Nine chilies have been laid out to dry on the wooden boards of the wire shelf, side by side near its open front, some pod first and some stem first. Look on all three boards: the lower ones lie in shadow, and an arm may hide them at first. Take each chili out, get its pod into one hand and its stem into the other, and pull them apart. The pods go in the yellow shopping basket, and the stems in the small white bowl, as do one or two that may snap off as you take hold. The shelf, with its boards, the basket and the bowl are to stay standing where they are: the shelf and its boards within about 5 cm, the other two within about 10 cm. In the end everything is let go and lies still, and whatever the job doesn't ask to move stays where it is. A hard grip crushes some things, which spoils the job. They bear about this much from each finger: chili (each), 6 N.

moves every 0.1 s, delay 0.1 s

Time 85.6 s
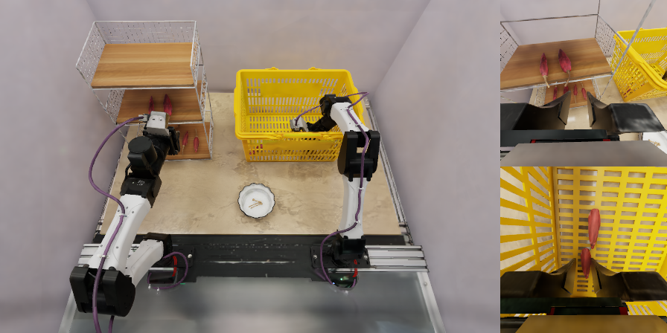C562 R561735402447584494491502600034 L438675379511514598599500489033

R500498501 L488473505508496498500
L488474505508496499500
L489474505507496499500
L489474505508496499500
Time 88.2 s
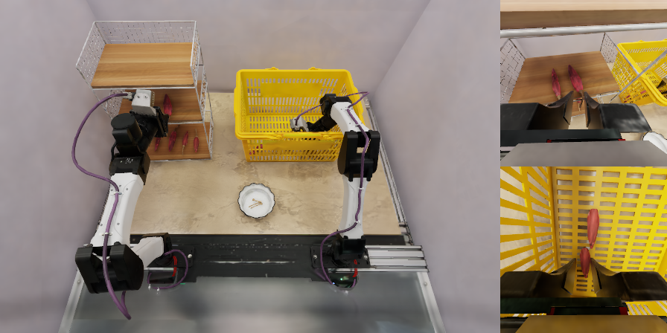C562 R561734403446584494491501600034 L432667389515516597599496485022

L507518504495504501500
L505518503496503501500
L505518502497503501500
L505519501498503501500
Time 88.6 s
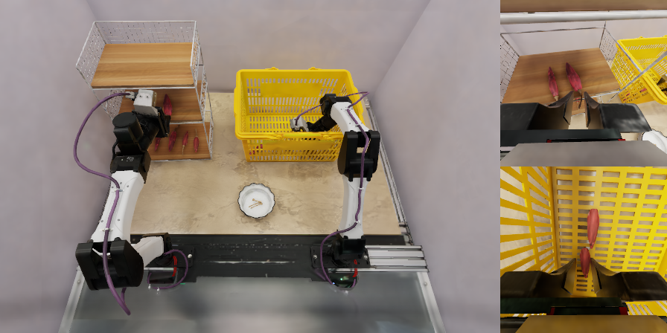C562 R561734403446584494491501600034 L433669390517518597599495484022

L505519501497503501500
L505521500497503501500
L505522500496503501500
L505522500496503501500
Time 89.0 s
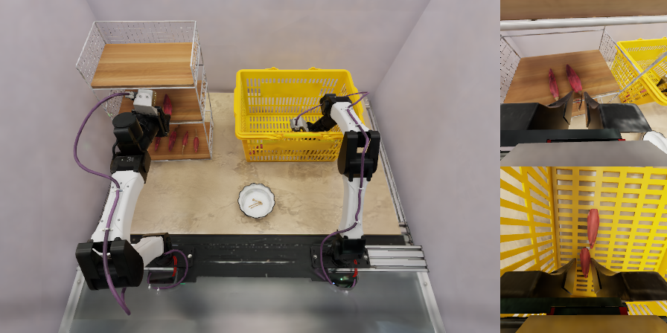C562 R561734402446584494491501600034 L433668390517517597599496484022

L505522499495503501500
L505522499495503501500
L505520499495503501500
L504514500497503501500
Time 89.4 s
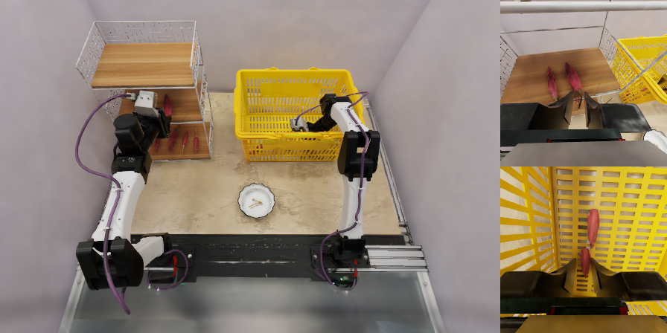C562 R561734402446584494491501600034 L433671390518518597598495483022

L503507500
L502502500
hold
hold
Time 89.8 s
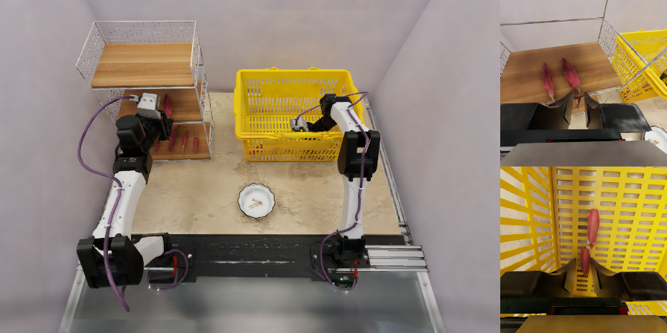C562 R561734402446584494491501600034 L434673390520520596598496481022

hold
L502501499
L504503499
L503503499499499500485
L502503499499499500485
